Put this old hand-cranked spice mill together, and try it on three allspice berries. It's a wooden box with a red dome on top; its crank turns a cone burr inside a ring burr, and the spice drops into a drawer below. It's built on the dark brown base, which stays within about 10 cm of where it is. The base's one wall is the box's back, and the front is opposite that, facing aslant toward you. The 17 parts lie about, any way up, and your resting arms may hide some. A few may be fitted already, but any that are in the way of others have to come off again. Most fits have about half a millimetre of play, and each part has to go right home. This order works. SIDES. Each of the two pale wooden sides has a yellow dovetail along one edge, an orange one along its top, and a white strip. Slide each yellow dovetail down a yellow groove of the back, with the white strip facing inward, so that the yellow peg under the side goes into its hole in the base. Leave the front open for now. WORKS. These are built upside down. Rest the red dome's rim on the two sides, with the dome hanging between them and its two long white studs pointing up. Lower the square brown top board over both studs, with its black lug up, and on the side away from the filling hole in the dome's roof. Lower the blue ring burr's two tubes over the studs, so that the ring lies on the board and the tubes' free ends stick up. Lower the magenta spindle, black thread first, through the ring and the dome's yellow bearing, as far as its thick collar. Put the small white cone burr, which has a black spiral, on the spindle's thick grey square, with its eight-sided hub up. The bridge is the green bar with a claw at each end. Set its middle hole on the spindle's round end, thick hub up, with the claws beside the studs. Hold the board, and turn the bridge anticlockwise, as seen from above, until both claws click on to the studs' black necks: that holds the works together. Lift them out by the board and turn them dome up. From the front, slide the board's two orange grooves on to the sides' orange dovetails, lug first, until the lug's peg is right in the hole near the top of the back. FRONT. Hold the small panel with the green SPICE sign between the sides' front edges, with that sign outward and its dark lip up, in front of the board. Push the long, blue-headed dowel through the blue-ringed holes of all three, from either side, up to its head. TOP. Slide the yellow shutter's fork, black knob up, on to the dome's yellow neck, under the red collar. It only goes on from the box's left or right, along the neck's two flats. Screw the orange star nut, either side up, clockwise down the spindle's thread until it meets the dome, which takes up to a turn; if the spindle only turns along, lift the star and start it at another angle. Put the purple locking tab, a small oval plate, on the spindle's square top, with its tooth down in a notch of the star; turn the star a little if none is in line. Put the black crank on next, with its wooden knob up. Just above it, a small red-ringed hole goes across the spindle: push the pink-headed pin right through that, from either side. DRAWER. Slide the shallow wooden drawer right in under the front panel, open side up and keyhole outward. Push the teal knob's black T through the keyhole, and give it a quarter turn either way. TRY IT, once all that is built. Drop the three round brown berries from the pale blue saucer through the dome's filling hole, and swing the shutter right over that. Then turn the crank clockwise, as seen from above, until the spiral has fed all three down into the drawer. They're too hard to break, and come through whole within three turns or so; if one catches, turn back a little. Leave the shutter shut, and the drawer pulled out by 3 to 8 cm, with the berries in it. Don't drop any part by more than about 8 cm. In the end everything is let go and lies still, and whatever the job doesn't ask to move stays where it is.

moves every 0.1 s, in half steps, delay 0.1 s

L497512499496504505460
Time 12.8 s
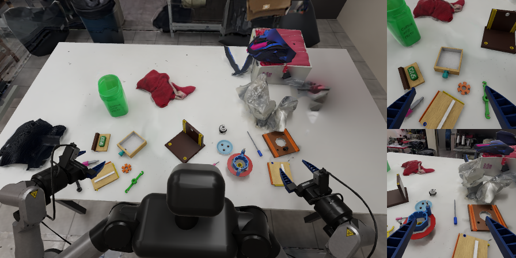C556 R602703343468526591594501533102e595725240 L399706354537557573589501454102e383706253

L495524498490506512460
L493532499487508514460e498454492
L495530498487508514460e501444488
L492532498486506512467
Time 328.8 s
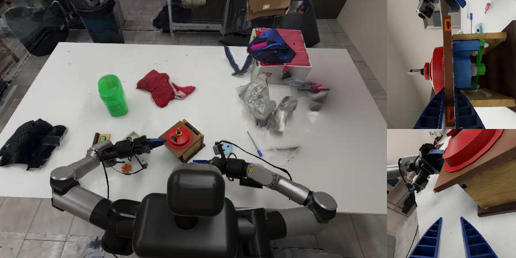C556 R501738362408527529540564566026e617707300 L469731389598499522500600501012e381698322

L506498506
L506498506
L506498506
L506500508
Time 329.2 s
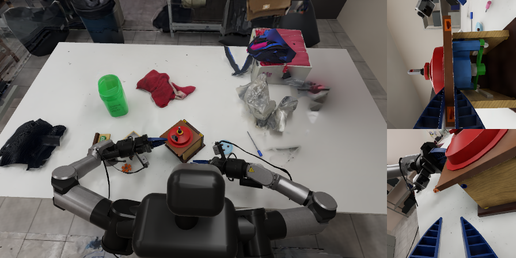C556 R501738362408527529540564566026e617707300 L470731390598499522500600501012e382699322

L506500506
L506498506
L506498506
L507498505
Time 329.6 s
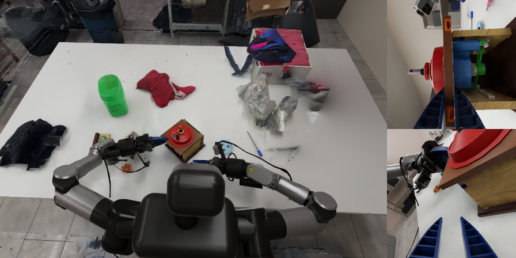C556 R501738362408527529540564566026e617707300 L472731392598499522500600501012e382699324

L506500506
L506500506
L504498503
hold
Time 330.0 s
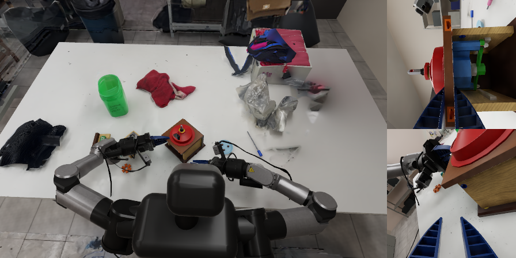C556 R501738362408527529540564566026e617707300 L473731393598499522500600501012e383700324

hold
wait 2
L501500502497500499490
L504500503
L506500506
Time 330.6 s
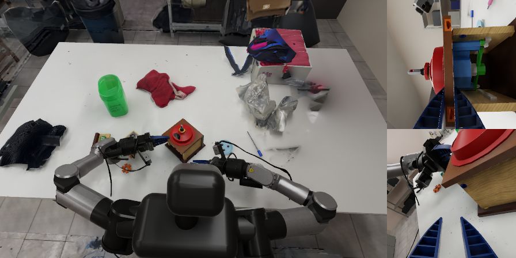C556 R501738362408527529540564566026e617707300 L473731393598499522500600500012e383700325

L506500506
L506500506
L506500506
L506500506
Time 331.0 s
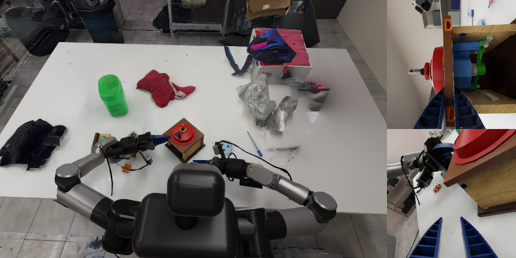C556 R501738362408527529540564566026e617707300 L474731394598499522501600500012e384700326

L506500506
L506500506
L506500506
L506500506
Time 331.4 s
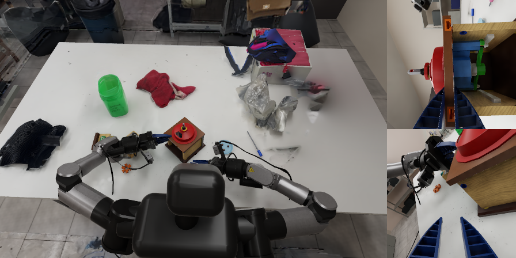C556 R501738362408527529540564566026e617707300 L475731395598499522501600500012e384701326

L505500504
L500500500
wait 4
L500500500500500500514
L500500500500500500514
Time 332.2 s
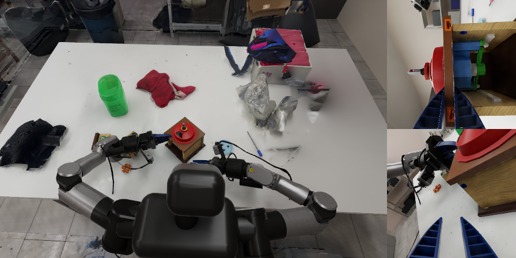C556 R501738362408527529540564566026e617707300 L475731395598499522501600500013e385701327

L500500500500500500511
L497504499
L497504499
L498504501
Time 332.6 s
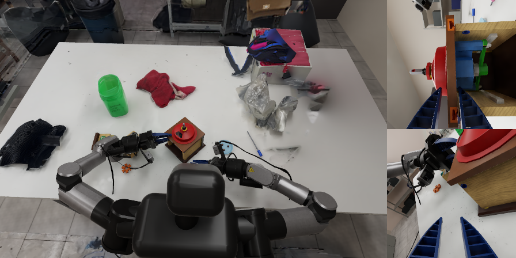C556 R501738362408527529540564566026e617707300 L475730395598499521501600501024e385701327

L500504500
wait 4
R513502502501504497522 L487502498
R523504506503506496522 L476504497499500503500
R530504505503506494513 L469506496
R530506505502506495500 L469504496500498504500
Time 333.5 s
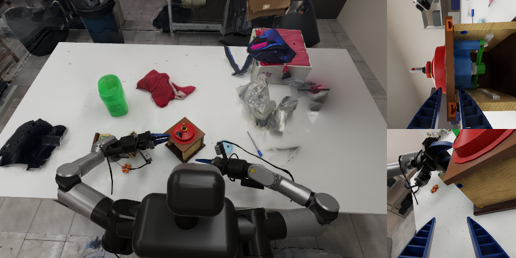C556 R504738363409529531543562566047e618705298 L473731395598500521500600500024e384700326

R528504506502506495500 L470504495
R528506506502506495500 L471504497501498506500
R530504505503506494500 L470506498500498509500
R530506505503508494500 L468504499501498511500
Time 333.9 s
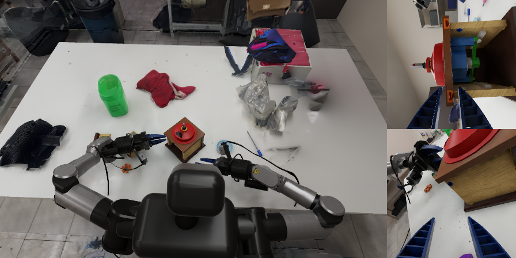C556 R508739364412531535547560565049e619702295 L468732394597502522498600500024e383698324

R530506505504508495500 L469502501501498511500
R529506503503506496500 L470502503501496511500
R530506505502506495500 L470502503500496513516
R530506505502506495500 L471504502499496516516
